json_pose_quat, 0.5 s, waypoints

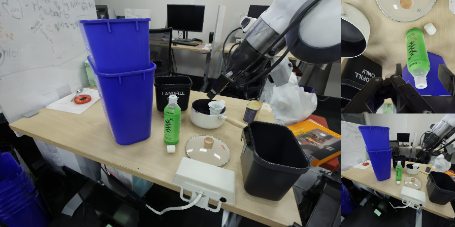R 538 103 255, 49 13 -86, -25 97 0, 56. Camera 258 510 469, 65 -54 -53, -62 -78 3
{"arm": {"position": [0.538, 0.103, 0.255], "rotation": [0.258, -0.121, 0.958, 0.034], "gripper": 0.056}}

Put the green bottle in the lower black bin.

{"arm": {"position": [0.635, 0.166, 0.245], "rotation": [0.275, -0.004, 0.961, 0.001]}}
